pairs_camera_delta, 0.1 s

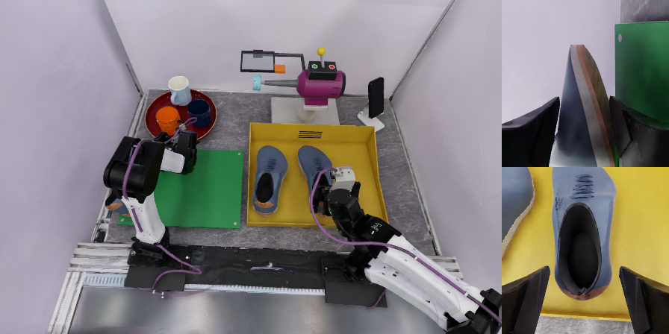R 244 90 860, -3 -50 87, 100 -6 0, 83. L -383 -43 960, -88 -25 41, 20 59 79, 59. Camera 903, 2 -50 -86

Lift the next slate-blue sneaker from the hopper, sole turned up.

R: position x=+1 y=+5 z=+6 rotation rx=-0.7 ry=+0.4 rz=-0.4 | L: position x=+1 y=+3 z=+13 rotation rx=-1.6 ry=+1.4 rz=-0.4 grip=-38
